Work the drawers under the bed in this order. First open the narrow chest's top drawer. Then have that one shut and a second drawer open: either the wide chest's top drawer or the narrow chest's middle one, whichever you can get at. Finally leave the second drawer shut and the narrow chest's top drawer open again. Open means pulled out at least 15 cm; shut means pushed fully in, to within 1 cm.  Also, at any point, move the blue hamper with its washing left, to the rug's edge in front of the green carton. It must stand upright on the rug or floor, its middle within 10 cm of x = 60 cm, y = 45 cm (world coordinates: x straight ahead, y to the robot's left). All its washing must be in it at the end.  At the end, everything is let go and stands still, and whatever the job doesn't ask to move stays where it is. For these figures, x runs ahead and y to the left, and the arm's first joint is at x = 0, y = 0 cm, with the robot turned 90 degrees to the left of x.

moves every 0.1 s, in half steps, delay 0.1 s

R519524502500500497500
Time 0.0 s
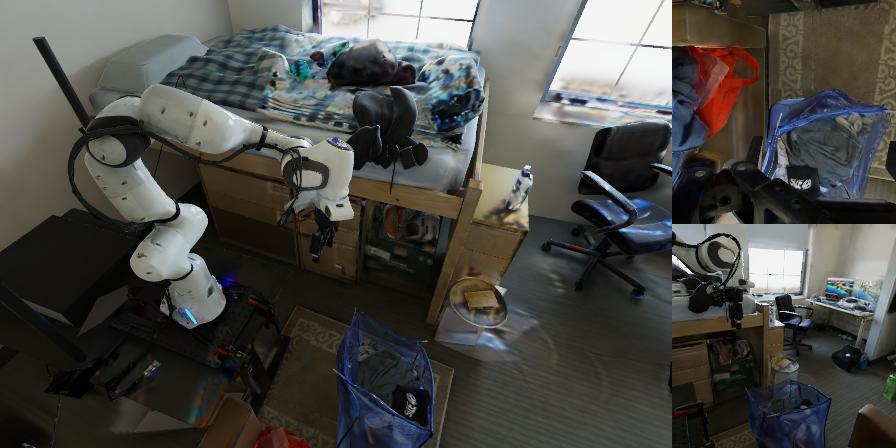C543 R489691416485597481539523589089e386589420

R538548504499502492500
R555568504499502489500
R544558501496502492500
R548562499496502492500
R557564498496504489500
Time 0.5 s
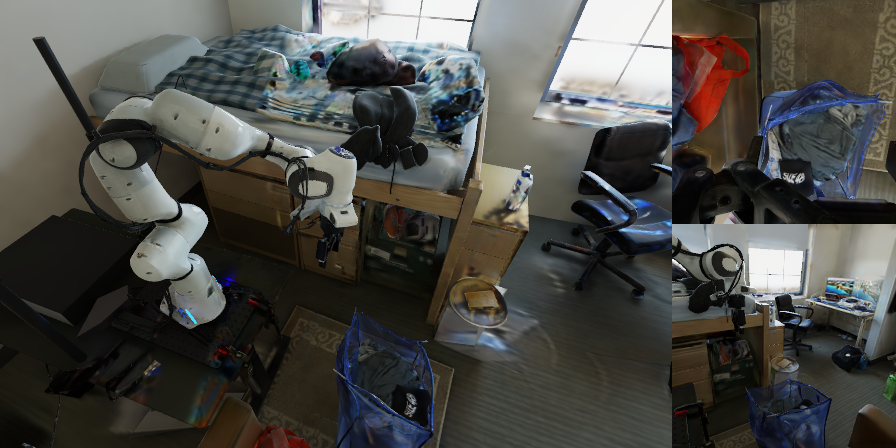C543 R495700418489598482541521589089e392589418

R567570498495504486500
R552556497495504491500
R553558500496504492500
R560560501496504489500
R572566502495504486500
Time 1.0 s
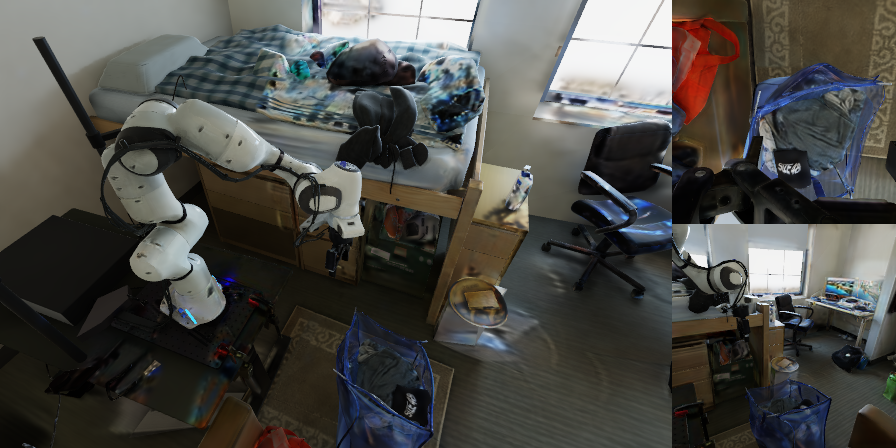C543 R503712418495598480544520588089e402590415

R559552502497502490500
R560556504499502489500
R568560504499502489500
R574568502498504486500
R560554501497504490500
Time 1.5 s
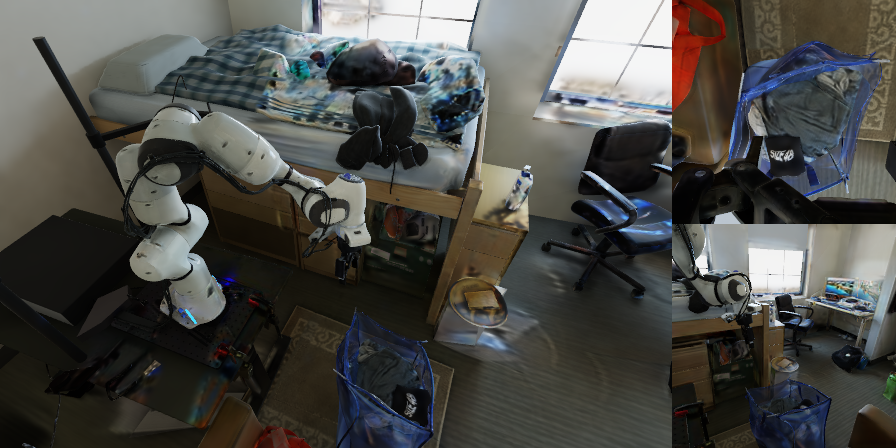C543 R512723419502598479546518587089e413594412

R563560500499504489500
R569562503499504489500
R578570504498504486500
R562556505497502490500
R564560506497502490500
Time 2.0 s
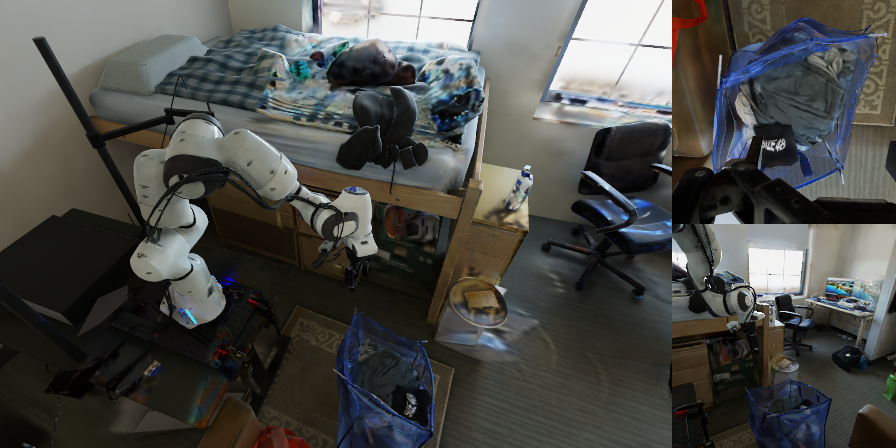C543 R520733419506597478548516586089e424599409

R569562505497502488500
R578570507497502485500
R562556505499502489500
R565562504499502489500
R570564504497502488500
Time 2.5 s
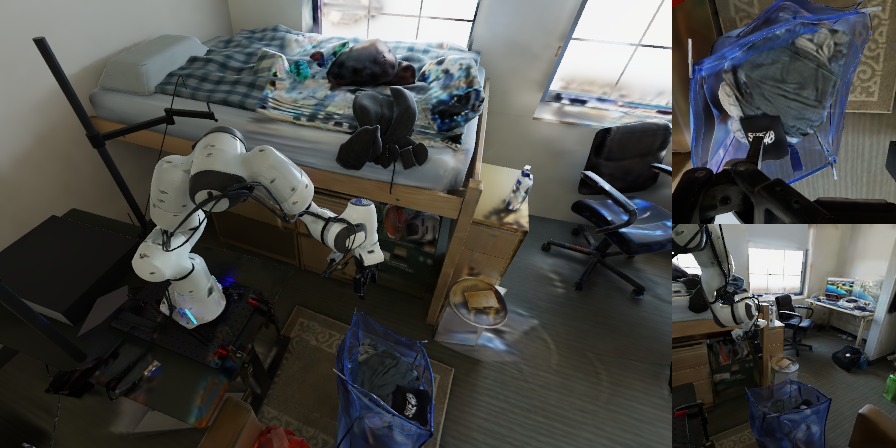C543 R529745420511597477550514585089e436607408

R579570505497504485500
R564556506497502488500
R566560506497502488500
R572564505495502486500
R576566503497502485500
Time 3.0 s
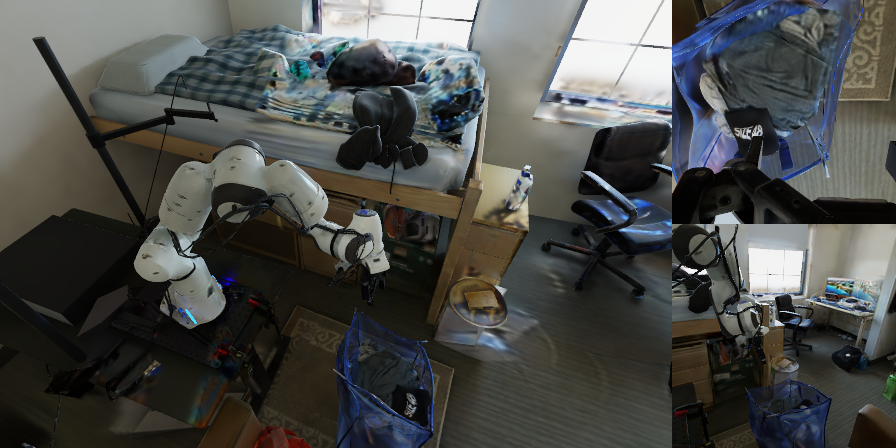C543 R537755421516596476553512584089e445615409

R566558506497502488500
R562554505497500488500
R558544504497500488500
R553538503497500488500
R549532502497500490500
